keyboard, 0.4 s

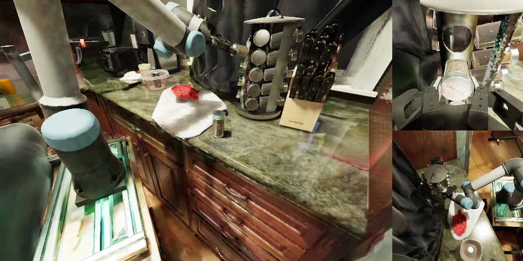R 148 108 700, 86 45 -24, -26 -1 -96, 41. Camera 349, -2 57 82, 100 4 0

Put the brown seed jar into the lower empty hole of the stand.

> d11 f2 s3 x40
